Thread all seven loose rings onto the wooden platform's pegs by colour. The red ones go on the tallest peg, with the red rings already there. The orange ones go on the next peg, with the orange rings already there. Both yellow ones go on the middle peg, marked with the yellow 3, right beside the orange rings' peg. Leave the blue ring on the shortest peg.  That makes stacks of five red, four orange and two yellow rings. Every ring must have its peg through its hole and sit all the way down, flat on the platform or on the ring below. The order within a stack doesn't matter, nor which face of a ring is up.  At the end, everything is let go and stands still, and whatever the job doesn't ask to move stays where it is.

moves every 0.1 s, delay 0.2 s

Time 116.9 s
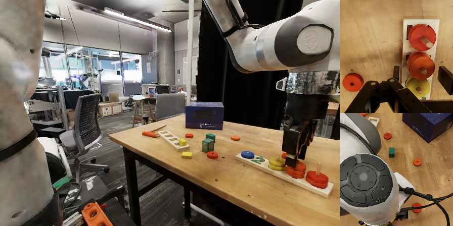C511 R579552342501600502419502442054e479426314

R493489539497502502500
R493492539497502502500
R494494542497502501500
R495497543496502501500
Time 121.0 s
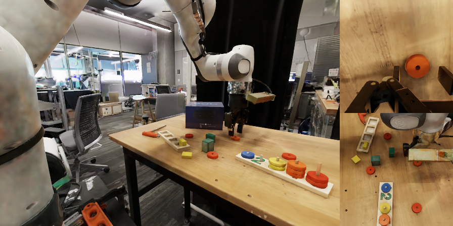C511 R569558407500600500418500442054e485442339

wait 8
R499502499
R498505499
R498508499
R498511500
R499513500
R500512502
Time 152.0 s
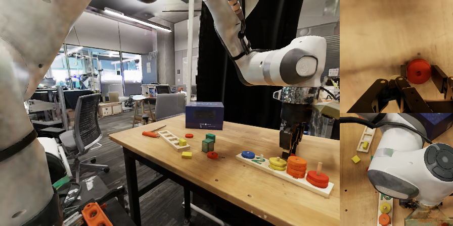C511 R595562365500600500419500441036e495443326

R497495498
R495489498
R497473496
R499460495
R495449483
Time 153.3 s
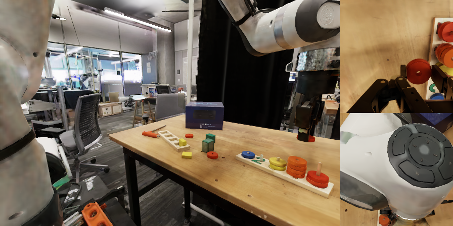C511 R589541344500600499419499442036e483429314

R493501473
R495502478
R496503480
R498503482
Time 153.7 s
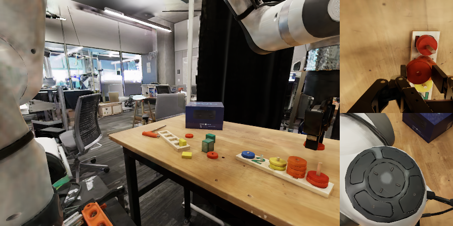C511 R586541336499600499419499441036e481426311

R499502484
R500501486
R502500490
R502501491
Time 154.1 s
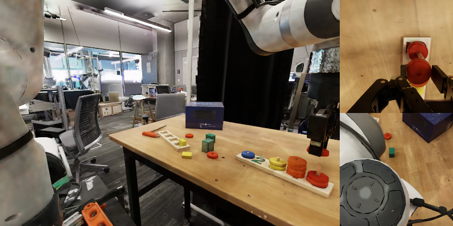C511 R585543332499600499419499441036e480425310

R503503492
R503505491
R503504492
R504502493
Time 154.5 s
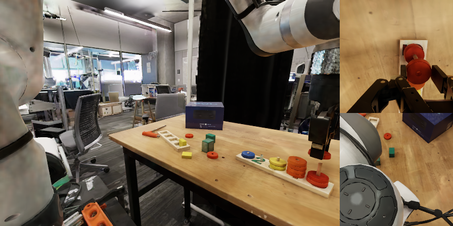C511 R584544331499600499419499441036e480425309

R505500495
R505499496
R506499496
R505499497
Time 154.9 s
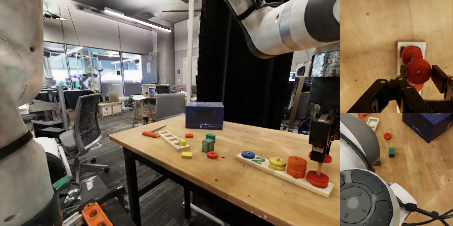C511 R584544330500600499419499441036e480425309

R503499499
R502499501
R502500502
R501500502
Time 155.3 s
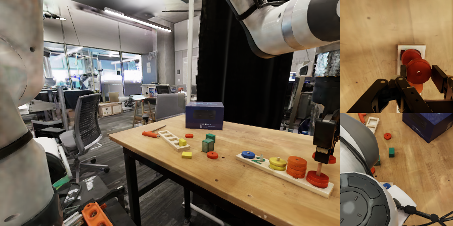C511 R585544328500600499419500441036e480425309

R501500502
R501500502
R501500502
R501500502
R501500502
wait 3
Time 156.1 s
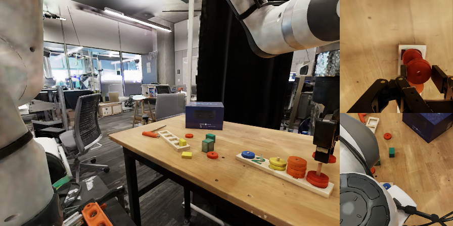C511 R585544329500600500419500441036e480425309

hold
R500502500
R499504500
R499505501
R498507501
R499507501
R499506500
R499505500
R500504500
R500504500
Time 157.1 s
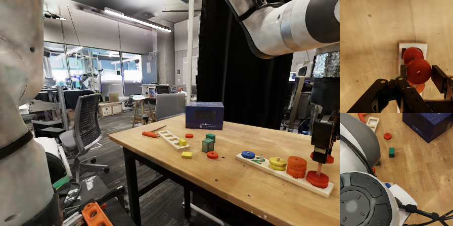C511 R585545330500600500420500441036e480425309

R500504500
R500503500
R500503500
hold
hold
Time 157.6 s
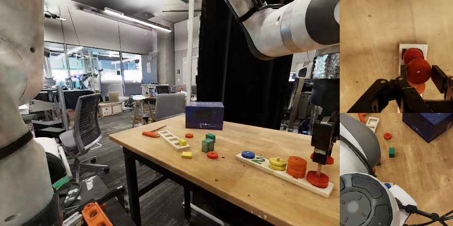C511 R585546330500600500420500441036e480426309

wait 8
R498500500
R497501500
R498502500
R499502501
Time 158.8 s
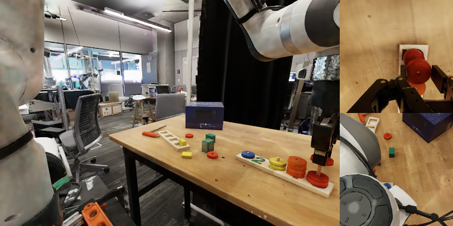C511 R585546330500600500419500441036e481426309

R499502501
R500502501
hold
hold
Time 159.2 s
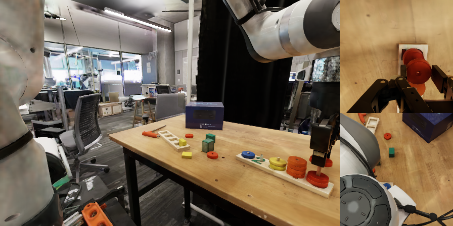C511 R584547330500600500419500441036e481426310

hold
hold
R500502500
R500503500
R500502500
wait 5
R502503500
R504505501
R504506500
R503507500
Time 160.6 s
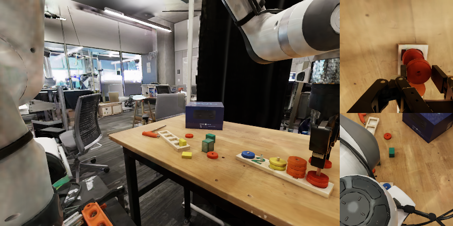C511 R584548330500600500419500441036e481426310

R503507500
R503506500
R502506500
R502506500
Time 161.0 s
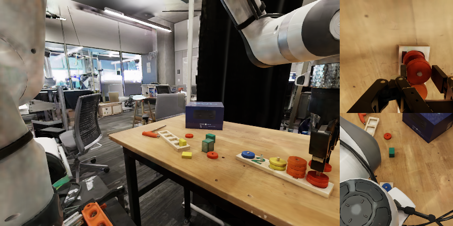C511 R585550330500600499419500441036e482427310

R502506500
R501506500
R501506500
R500506500
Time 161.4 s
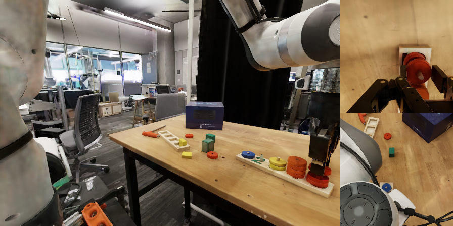C511 R585552329500600499419500441036e483427311

R500505500501499500518
R499503500501499500518
R499501500501499500518
R499500499501499500512
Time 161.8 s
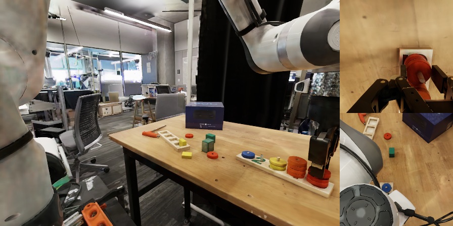C511 R585554330500600499419500442042e484428311

hold
hold
hold
hold
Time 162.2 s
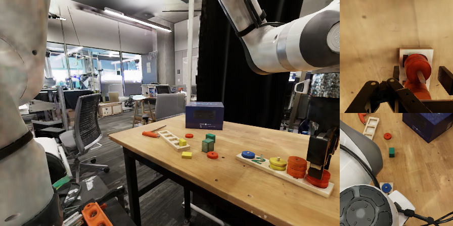C511 R585554330500600500419500442054e484428311

hold
hold
hold
hold
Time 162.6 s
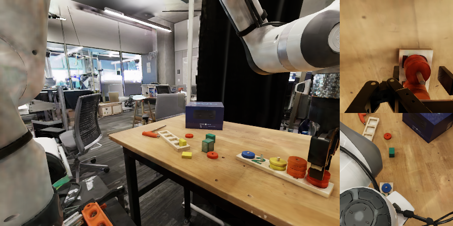C511 R585554329500600500419500441054e484428311

R496492501
R493485500
R487473507
R480463514
R469466522
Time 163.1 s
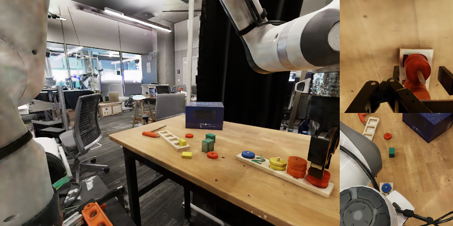C511 R585551330501600501420502441054e481426310

R460473526
R456481526497501502500
R453489524497501502500
R453493523497502502500
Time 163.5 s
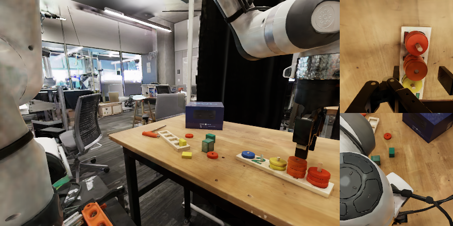C511 R578544338502600503420503440054e475423309

R455495522497502501500
R456496522497502501500
R457496523497502500500
R459496523497502499500
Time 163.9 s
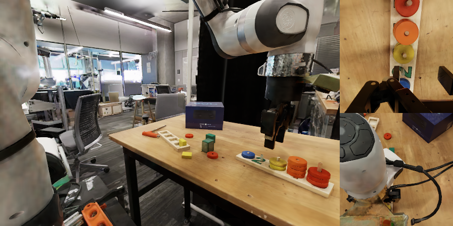C511 R565543347499600502420501439054e468420308

R460496523497502498500
R460496524498502498500
R461496523498502498500
R462501523498502498500
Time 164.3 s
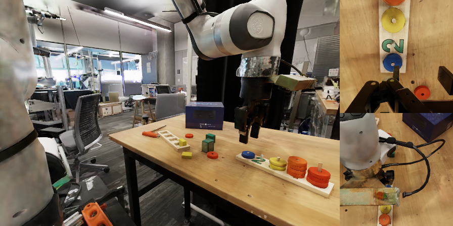C511 R553543356499600502420500439054e462418308

R463505522498502498500
R465508521498502499500
R472515517498502499500
R479519512498502498500
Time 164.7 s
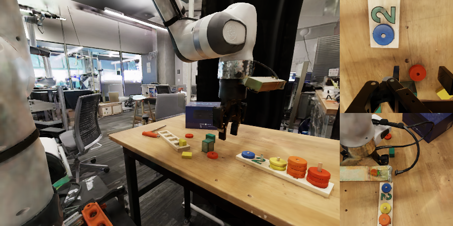C511 R541545364499600502421500439054e458417308

R486520508498502498500
R491520505498502499500
R495518505
R499513504
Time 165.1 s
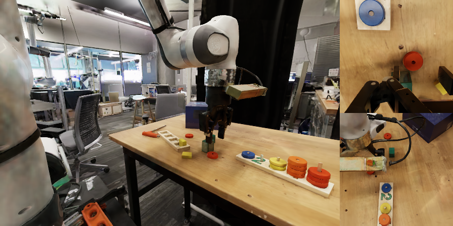C511 R535551368499600501421500439054e458417309

R501512504
R501511503
R501512503
R501513503
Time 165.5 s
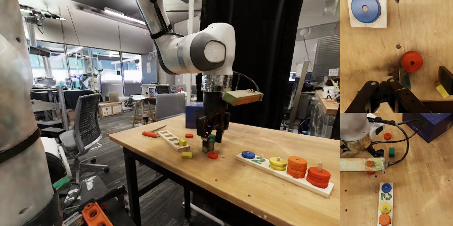C511 R534553368499600501421500439054e459417310

R501513503
R501513503
R501510503
R502507504
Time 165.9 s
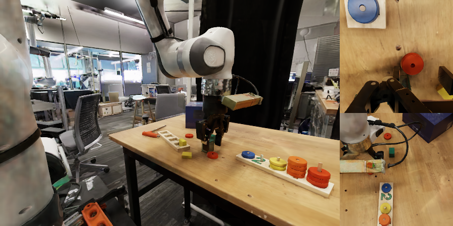C511 R534556368499600501421500439054e460418311

R502504504
R502503504
R502502503
R502502503
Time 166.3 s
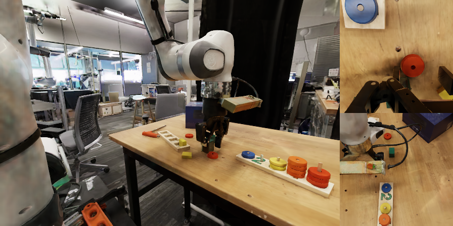C511 R534557368499600501421500439054e461418312

R502502503
R503502502
R504501501
R505500500
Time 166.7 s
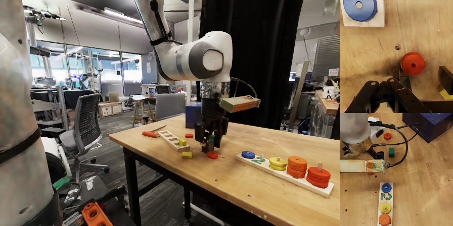C511 R533558369500600500420500440054e461418312

R504500499
R502500499
hold
hold
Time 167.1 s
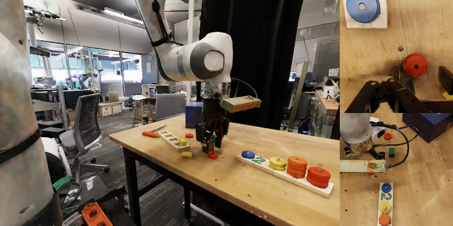C511 R534558369500600500419500441054e462418313

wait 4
R499502499
R499505499
R499508499
R500510500
R501512500
R501510501
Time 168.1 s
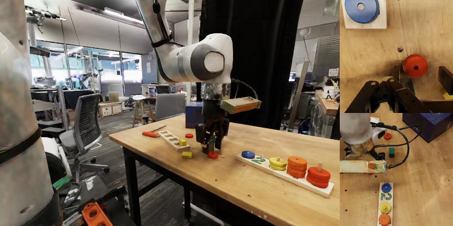C511 R534559369499600499419499441054e463419314

R501507501
R502504501
R502502501
R502501501
